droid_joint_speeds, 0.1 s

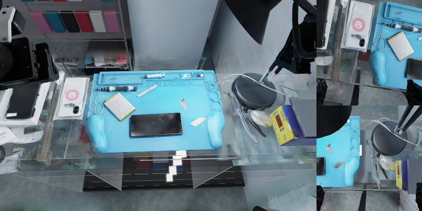R joints -13 76 99 -83 -6 -13, 276 -272 317, 49 0 -87, 2 -100 1, 94. L joints 0 77 87 -76 0 -11, 288 232 258, 39 1 -92, 17 -98 6, 85. Camera 54 -2 561, 48 -3 -87, -3 -100 2

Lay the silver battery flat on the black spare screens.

[0.00, 0.00, 0.00, 0.00, 0.00, 0.00, 0.00, -0.30, 0.16, -0.27, 0.28, -0.15, -0.60, 0.11]
